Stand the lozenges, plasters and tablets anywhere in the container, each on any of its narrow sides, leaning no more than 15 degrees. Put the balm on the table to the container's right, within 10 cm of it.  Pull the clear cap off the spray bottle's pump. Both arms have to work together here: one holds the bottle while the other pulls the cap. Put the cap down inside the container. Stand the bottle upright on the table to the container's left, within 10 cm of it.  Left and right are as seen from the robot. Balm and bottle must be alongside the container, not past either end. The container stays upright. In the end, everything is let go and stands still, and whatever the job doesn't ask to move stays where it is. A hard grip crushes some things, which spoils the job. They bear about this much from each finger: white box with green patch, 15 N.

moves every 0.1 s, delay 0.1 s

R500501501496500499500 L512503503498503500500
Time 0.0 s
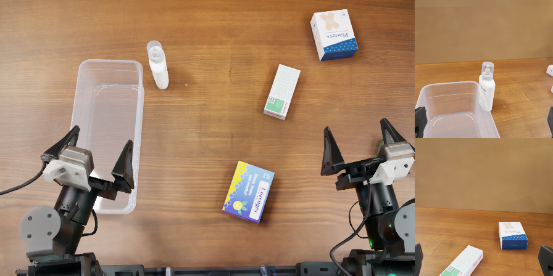C572 R566671311482499598598503518096 L460674307527505596596492474096

R500502501493501499500 L523506506496507500500
R500499502491501498500 L532510509493509501500
R500487501494502497500 L532512510492507502500
R501482502495503496500 L532510511493506502500
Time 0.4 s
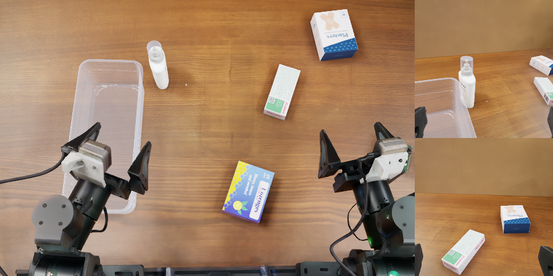C572 R566676311481512597598506518096 L472679308541513590591490460096

R502484502495503496500 L530505512495503502500
R504485502495503496500 L531502513495502503500
R504486502495503496500 L533498515496502503500
R503484502498502497500 L521490514
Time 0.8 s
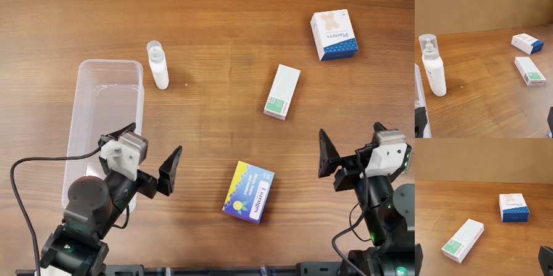C572 R566677311483522596599505516096 L484685309548523585588489453096

R502484503498502497500 L522491515499498501489
R502485503496502496500 L528492515499498502489
R501486503495502496500 L537490518499498502495
R502484503498502497500 L525491515500497501500
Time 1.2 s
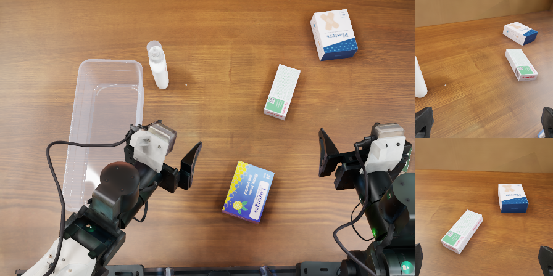C572 R565678311484533593599504515096 L496690312550534580586491450085

R503484503498503497500 L524490516500495501500
R503485503496503496500 L530491518500494501500
R502485504495503496500 L539493519499495502500
R502484505498502497500 L527491516500494500500
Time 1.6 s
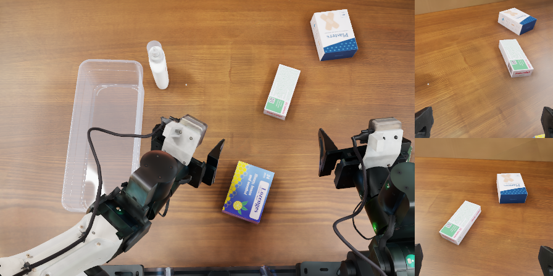C572 R565678311486542590599503514096 L506693315547541578587493451085

R503485505498502497500 L526491517500493500500
R502486504497502497500 L530494517499493501500
R502486505495502497500 L538499518498493502500
R502484505498502498500 L528496514500493501500
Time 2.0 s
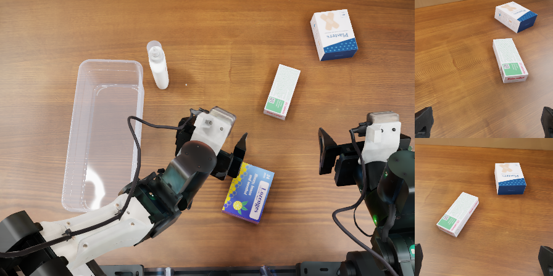C572 R566679312488548587599502512096 L515694318544544578588495453085

R502483505 L527496515499493501500
R501483503503501499500 L531498516499492502500
R501484503503501499500 L539500518498492502500
R500484503504501499500 L529498514499493500500
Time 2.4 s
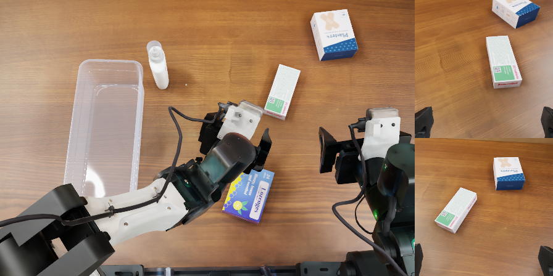C572 R566679312490552585599501511096 L527698322537551577591498458085

R500484504504501499500 L526500516499492500500
R501488503503501499500 L526502517499492501500
R501493502 L529504517499493501500
R501497501 L524503515499494501500
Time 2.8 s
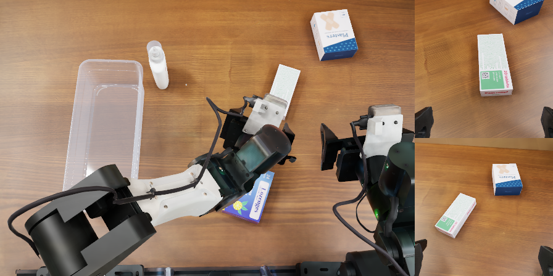C572 R566675313491549586599500511096 L535702325531556577593500463085

L516502514501495499500
L511503513502496498500
L507504511502497498500
L507501512502498498500
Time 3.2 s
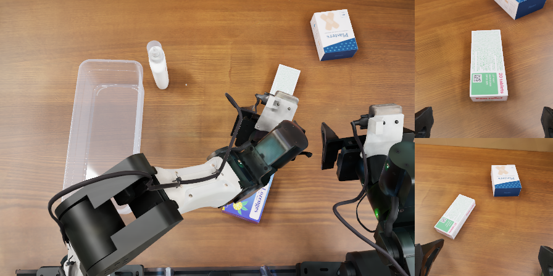C572 R566675313491549587599500511096 L538706327528558577594501465085

L507498512503498497500
L508496512503498497500
L507498512503498498500
L506499512503498498500
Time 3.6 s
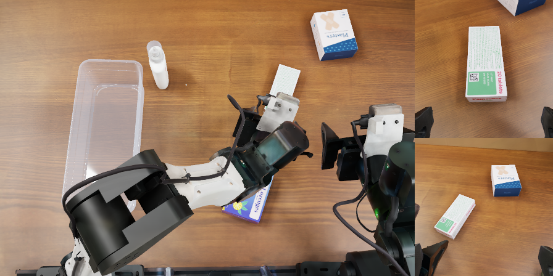C572 R566675313491549587599500511096 L539709328528558577594501465085

L505497512503499498500
L504494511502498498500
L503492510502498498500
L504492510502499498500
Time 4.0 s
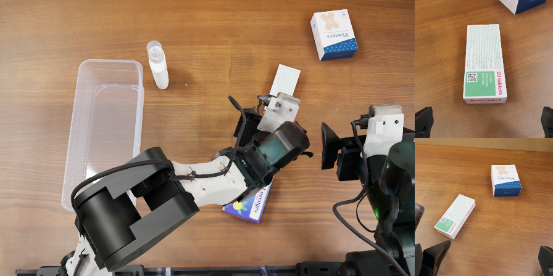C572 R566675313491549587599500511096 L540710329528557577594501465085

L503493509502499498500
L503493509502499498500
L503495507
L503496504
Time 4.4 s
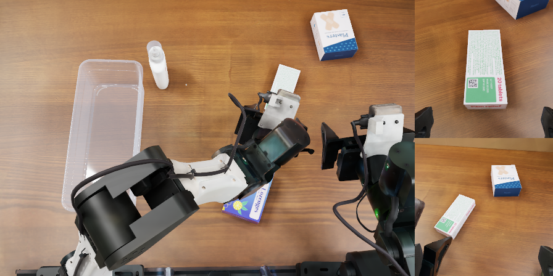C572 R566675313491549587599500511096 L540709330528557578594500466085

L501498502
hold
hold
hold
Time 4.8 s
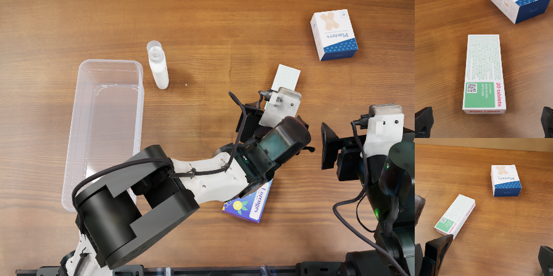C572 R566675313491549587599500511096 L540708331528556578594499466085

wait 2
L502508506
L504516513501499500500
L504523515
L503524512
L504518509500500500500
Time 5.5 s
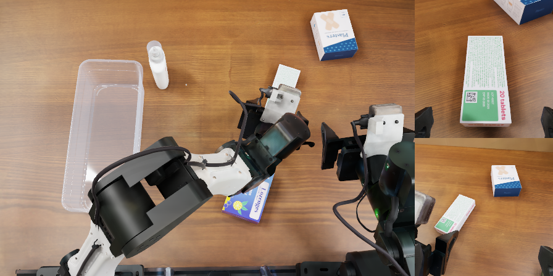C572 R566675313491549587599500511096 L542713335527555579595500468085

L505513507
L505511505
L504510504
L503509504
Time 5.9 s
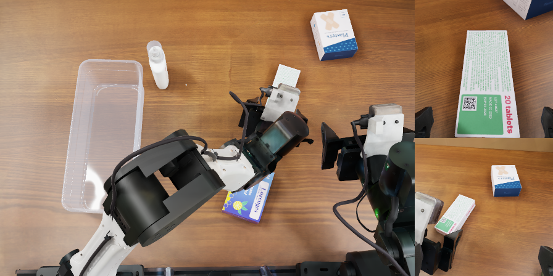C572 R566675313491549587599500511096 L543718338527554580595500468085

L503506502
L503506502
L503507502
L503508503
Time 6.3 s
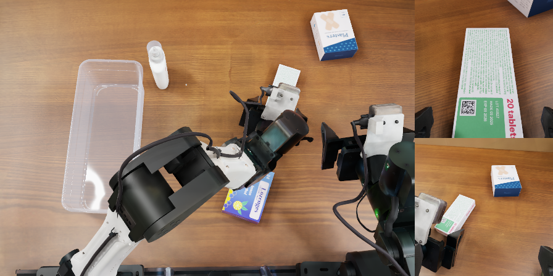C572 R566675313491549587599500511096 L543720340527554580595500468085

L502507501
L502504499
L502502499499501500471
L502501499499501500471
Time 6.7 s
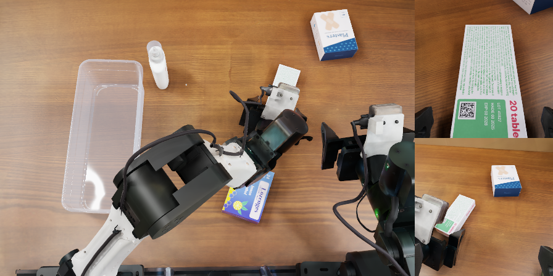C572 R566675313491549587599500511096 L543721340527554580595500468078

L502501498499501500486
L501502498
L501502498
L501502498
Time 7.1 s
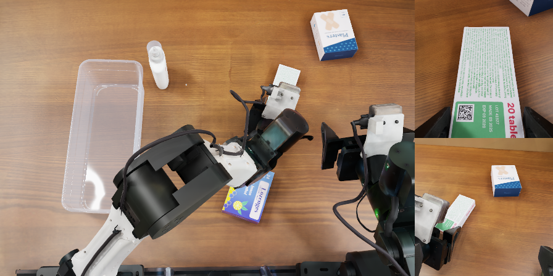C572 R566675313491549587599500511096 L544721340527554580595499468057

L501502499499501500491
L500502499500501500491
hold
hold
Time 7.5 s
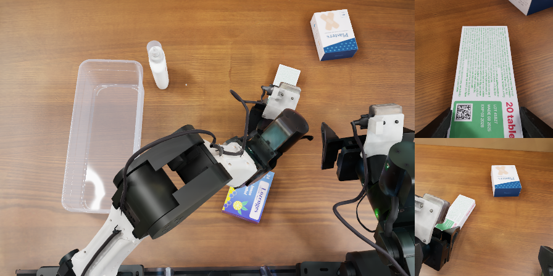C572 R566675313491549587599500511096 L544721340528554579595499467050

hold
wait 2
L499501499
L499502499
L498502499
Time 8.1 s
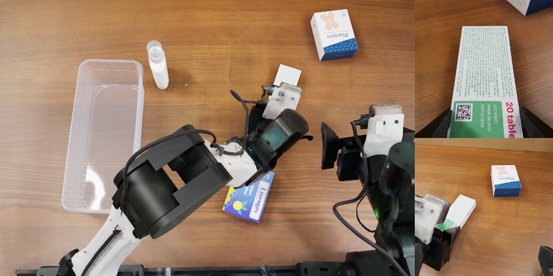C572 R566675313491549587599500511096 L544721340528554579594499467050

L498502499
L498502499
L498502499
L498502499
L498501499
L498502499
L498501499
L498501499
L498501499
L499501499
L499501499
L499501499
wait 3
L500484500500500499500
L501468501501500498500
L490458498500503502500
L481451497500506504500
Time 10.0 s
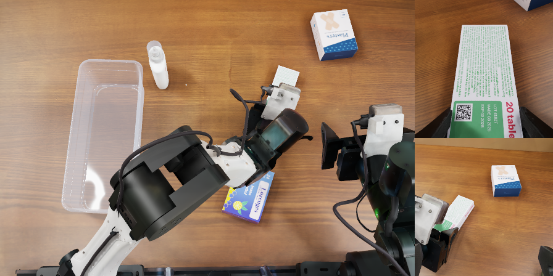C572 R566675313491549587599500511096 L542721339527557578594502467050

L476447497501508505500
L477446498501510505500
L477451495501511507500
L488460498502510504500
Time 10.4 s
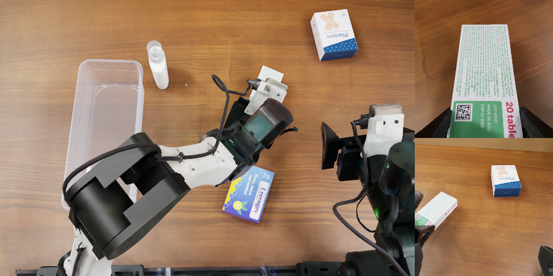C572 R566675313491549587599500511096 L529711335523566571591511460050

L487461497502510504500
L482462494500511506500
L475458492500511508500
L488459499503509502500
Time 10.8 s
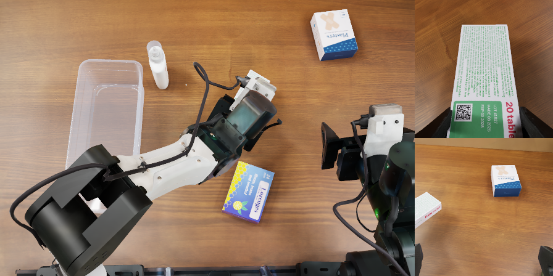C572 R566675313491549587599500511096 L521707331521572566586518452050

L486450499504511504500
L477444495502513508500
L473439495502514509500
L479436500505514506500
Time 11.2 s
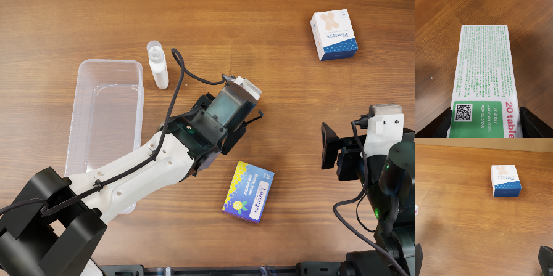C572 R566675313491549587599500511096 L507698325516581557577526442050

L485443501505514505500
L483450498504514507500
L481450497503514509500
L484451500504513507500
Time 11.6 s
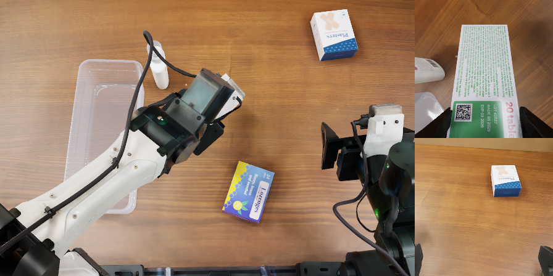C572 R566675313491549587599500511096 L498691321511585551567531433050

L483450500505513507500
L479452498504513508500
L483456499504512507500
L482455500505513508500
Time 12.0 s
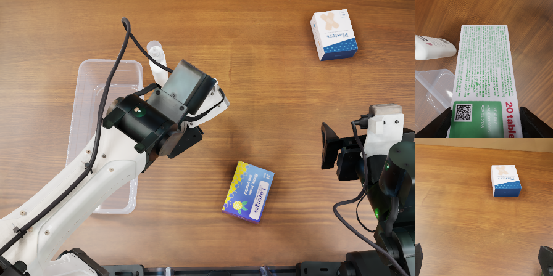C572 R566675313491549587599500511096 L488684317503590544554535424050

L478457497503513510500
L483461499504511508500
L481460500505512509500
L475461497503513513500
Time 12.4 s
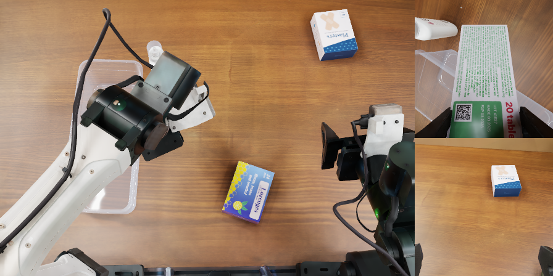C572 R566675313491549587599500511096 L480678312496593537540535416050

L481465501505510509500
L481465503506510510500
L476466498503511513500
L470467495502513517500
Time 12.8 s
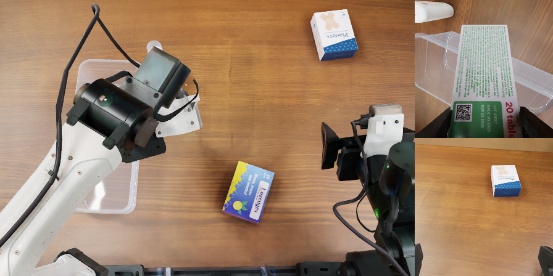C572 R566675313491549587599500511096 L472674308486594531526534410050

L470469497502514517500
L469477495501514518500
L470484494499512517500
L477487497501509513500
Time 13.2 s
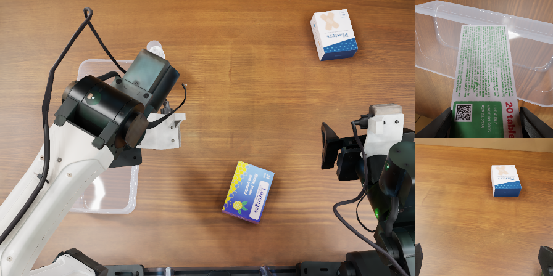C572 R566675313491549587599500511096 L462671303472592526508530405050

L478490496500509513500
L479491496499509514500
L479491496499509514500
L485490500501507509500
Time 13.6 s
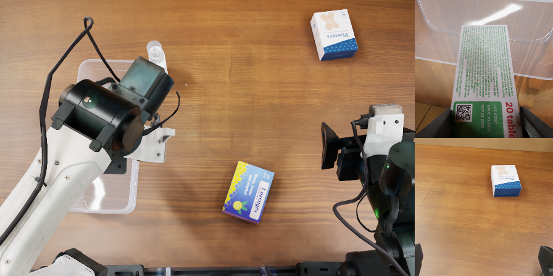C572 R566675313491549587599500511096 L455671300460589523493523403050

L487491500502506508500
L488491500502505507500
L488493499501505507500
L489493500501505507500
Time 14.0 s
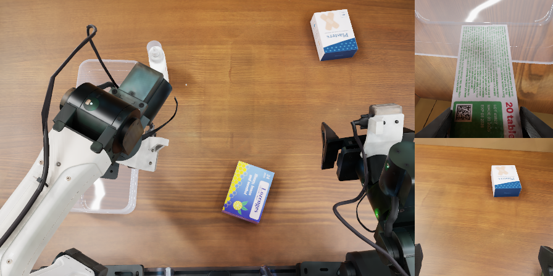C572 R566675313491549587599500511096 L452672299455586523487519403050

L489493500501504507500
L489493500502504506500
L490492501502504505500
L493491502503503505500
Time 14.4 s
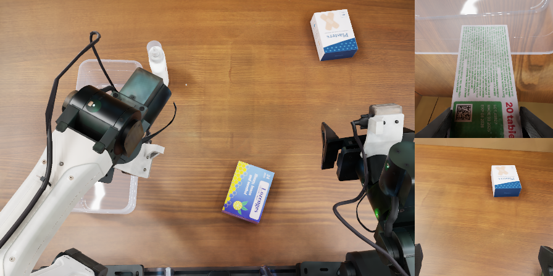C572 R566675313491549587599500511096 L449673298450584521483514403050

L495490503503503504500
L497490503504502503500
L498491503504502502500
L499491503504502501500
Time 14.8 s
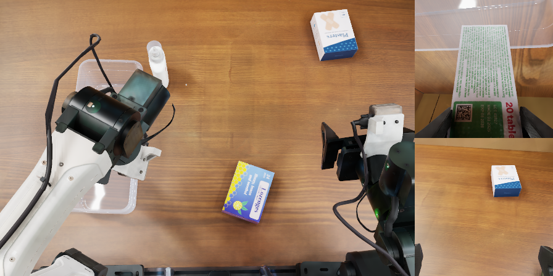C572 R566675313491549587599500511096 L448672298448582521481513403050

L499491503504501501500
L499492503503501500500
L500493503503501500500
L501494502
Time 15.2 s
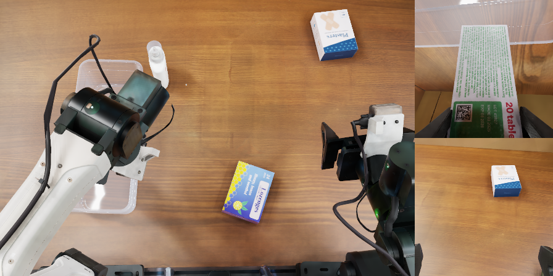C572 R566675313491549587599500511096 L447672298447581523480514403050

L501495502
L502496502
L502497502
L502499502
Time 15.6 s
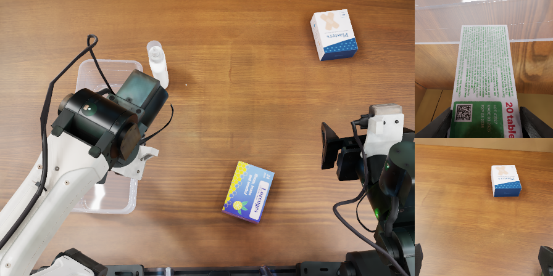C572 R566675313491549587599500511096 L447671298447581524480515403050

L501500501
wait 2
L502510500498500500500
L503520500495501501500
L502534500492501502500
L501547501489500502500
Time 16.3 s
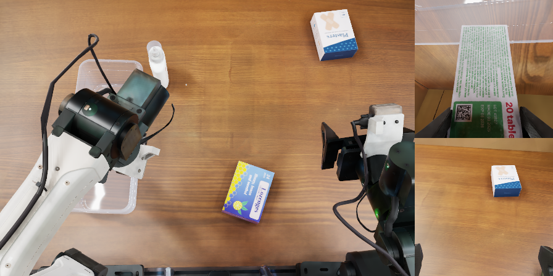C572 R566675313491549587599500511096 L447672299447581525479516403050

L499553500488500502500
L499551498488500501500
L497539495489499500500
L497534495490499500500
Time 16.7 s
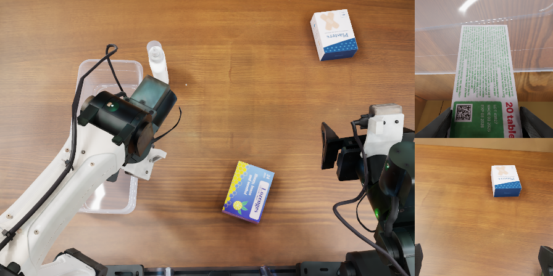C572 R566675313491549587599500511096 L449685301446582520477509403050

L497532495492499499500
L497533494492499500500
L496530493492499500500
L496527493493498500500
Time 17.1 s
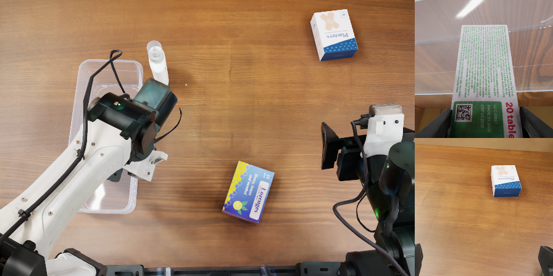C572 R566675313491549587599500511096 L449691302446582517477505403050

L496524492494498499500
L497523491494498499500
L497522491494498499500
L497522491494498500500
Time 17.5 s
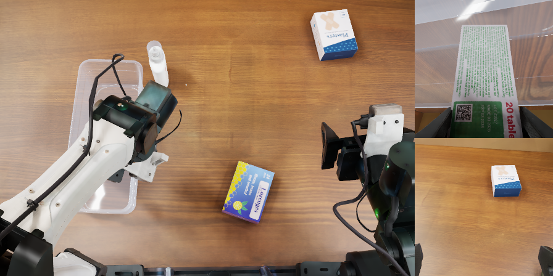C572 R566675313491549587599500511096 L449695303446583516477504403050

L496522491495498500500
L496519491495498500500
L496516491495498500500
L496514492495498499500
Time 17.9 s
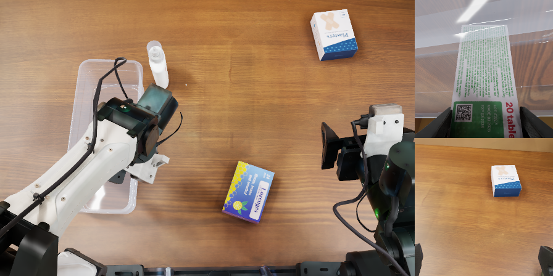C572 R566675313491549587599500511096 L449698303446583516477503403050

L496513492496498499500
L496513491496498499500
L496513491495498500500
L497509493496499500500
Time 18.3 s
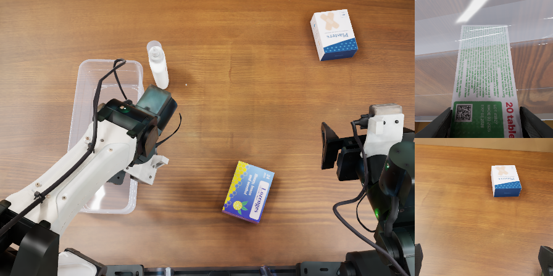C572 R566675313491549587599500511096 L448700302446583514477502403050

L499506496
L500503498
hold
hold
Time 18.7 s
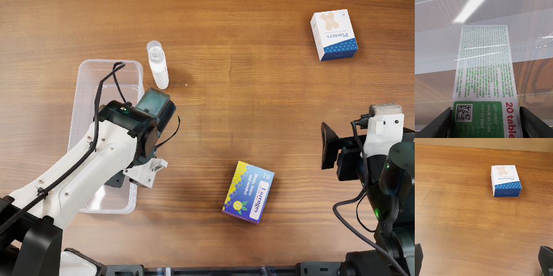C572 R566675313491549587599500511096 L448701301446583512478500402050

L500503499
L500505499
L500500500
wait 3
L500500500500500500520
L500500500500500500520
L500500501500500500510
hold
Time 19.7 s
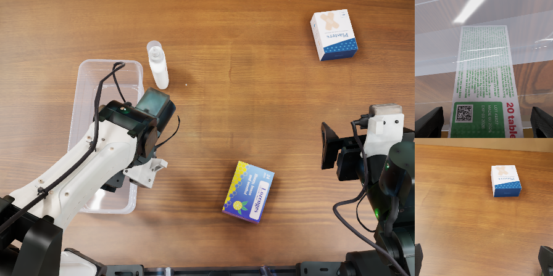C572 R566675313491549587599500511096 L448701300446583512478500402069

hold
hold
R495501504500496501500 L502485505503500499500
R490502508501493501500 L504470508505500497500
R489503508500492500500 L506466511507500496500
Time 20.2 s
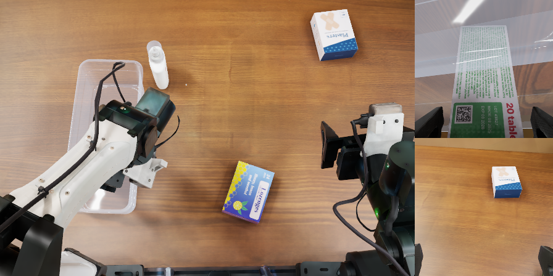C572 R566674314490548587599500512096 L448701300446583511478499402069

R484507512500486500500 L505459509510499495500
R478508517501481501500 L502457502509498495500
R471512519500475501500 L501456504511494491500
R466516518499472501500 L500457508514490486500
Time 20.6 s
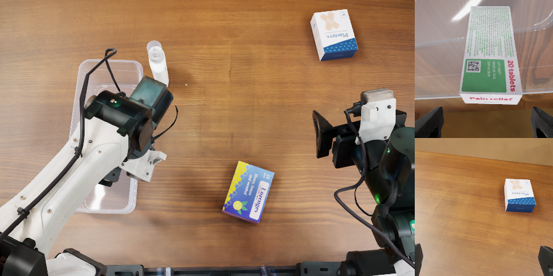C572 R561673320478545587597500524096 L448690302448584515479504402069

R464516518499470501500 L499465510515487483500
R463513517500469502500 L500472510514485482500
R462506519502469503500 L502480508514485482500
R462500521505469504500 L504483507514485481500
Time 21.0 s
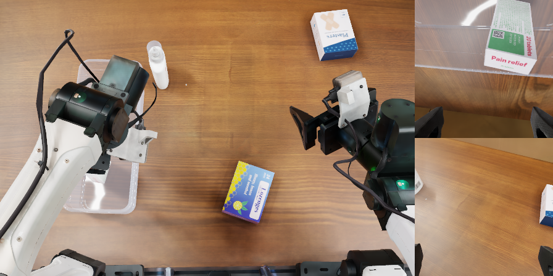C572 R551681328455547576587503549096 L447681304458589520493518402069

R462500521505469504500 L504490503513485481526
R462502520504469504500 L504496499512484481526
R461501520504469505500 L505497498512484481513
R460500521505469506500 L505498497511484481500
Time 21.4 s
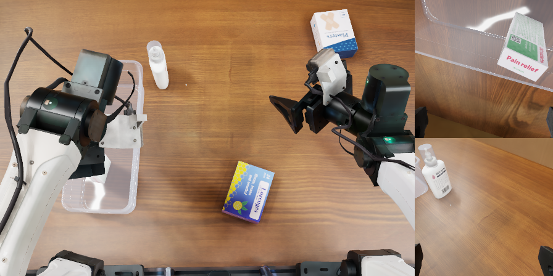C572 R539683338432543559567506574096 L446680306471592526514531406095

R470498511505477505500 L505497498508488485500
R468498510505477505500 L506497499508488485500
R465498513505475505500 L506498500510487485500
R471500512503480505500 L505497499508489487500
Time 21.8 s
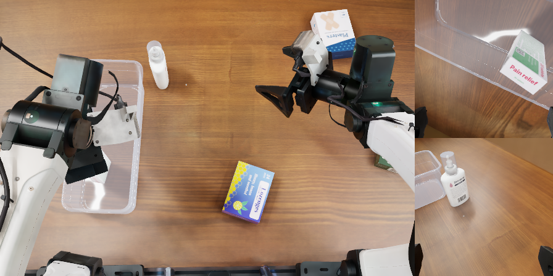C572 R532684344420539546552506585096 L447679306480593531528536411095

R470503510503479505500 L505497498509488486500
R466502512503477506500 L505497499510487485500
R470501510503480505500 L504497498508489487500
R469503509503478506500 L505496499508489486500
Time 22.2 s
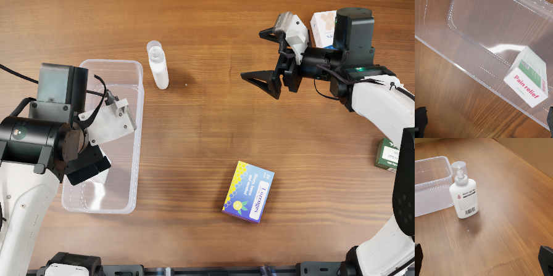C572 R523685352411535531535506594096 L447679307487592538542540418095

R466503511503477507500 L505496500510488485500
R470502510504480506500 L505497499508489487500
R468505507504479507500 L505496499508488486500
R465505508505477508500 L505497500509487485500
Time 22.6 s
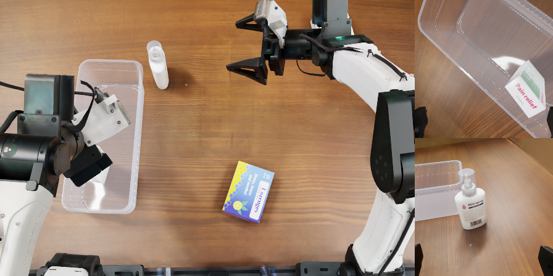C572 R514687357406532513516507598096 L448678307493589545555541427095

R469504508506480508500 L504497499508489486500
R467510501507479508500 L505497499509489486500
R467510498506480508500 L505497500509489486500
R467511499508481509500 L505497499508489486500
